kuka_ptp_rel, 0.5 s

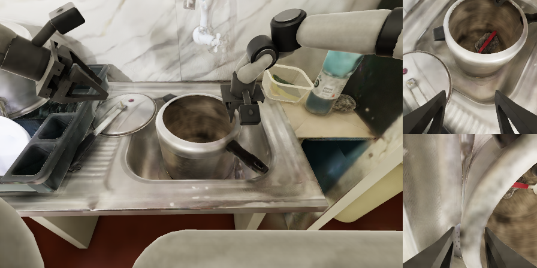R joints -80 29 -74 -82 -21 -48 -69, 482 -39 48, 1 0 -100, -6 100 0, 31. L joints -82 103 -72 -121 59 19 -53, 402 267 198, 37 -60 -71, -85 -53 0, 52. Torso joints 519. Base. Camera 63 61 419, 69 0 -72, 0 -100 0

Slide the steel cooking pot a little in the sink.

R: PTP_REL {A1 -0.03, A2 0.00, A3 -0.08, A4 -0.10, A5 0.00, A6 0.07, A7 0.05}
R: GRIP(12.9)
L: GRIP(53.8)
